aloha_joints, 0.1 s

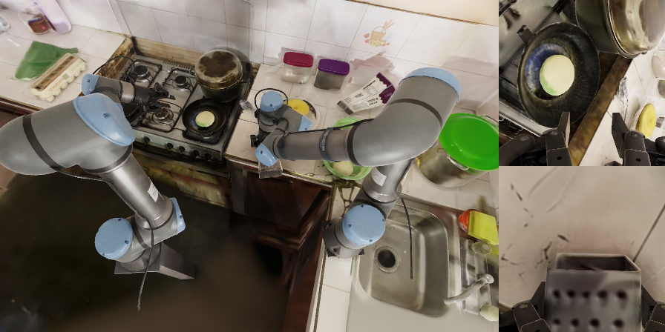R joints -41 -103 -124 -43 90 43, 404 -123 180, 0 0 -100, 8 -100 0, 75. L joints -66 -102 -119 -48 42 -3, 580 282 307, 32 -67 -67, 29 -60 74, 41. Camera -186 -11 1160, 46 -3 -89, -6 -100 1
[-1.156, -1.773, -2.074, -0.835, 0.734, -0.055, 0.47, -0.721, -1.804, -2.160, -0.748, 1.573, 0.756, 0.85]

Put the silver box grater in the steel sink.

[-1.156, -1.773, -2.074, -0.835, 0.734, -0.055, 0.47, -0.725, -1.728, -2.125, -0.856, 1.573, 0.752, 0.57]
